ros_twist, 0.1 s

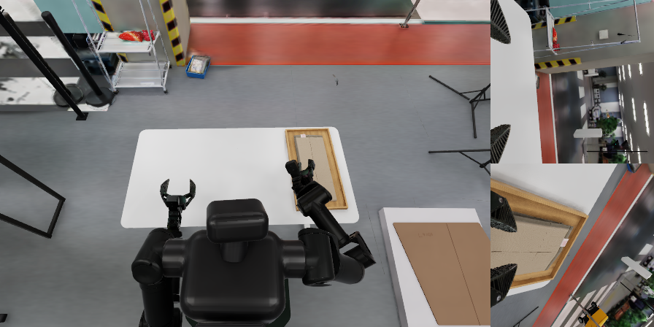R 536 -327 129, 87 -24 -43, 5 -82 56, 41. L 428 283 162, 99 6 -11, 5 -99 -9, 93. Camera -130 -25 1280, 49 0 -87, 1 -100 1

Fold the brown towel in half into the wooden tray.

right_twist: {linear: {x: -0.083, y: -0.031, z: 0.225}, angular: {x: 0.77, y: -0.07, z: 0.04}}
right_gripper: {position: 0.054}
left_twist: {linear: {x: 0.000, y: 0.000, z: 0.000}, angular: {x: 0.00, y: 0.00, z: 0.00}}
left_gripper: {position: 0.093}
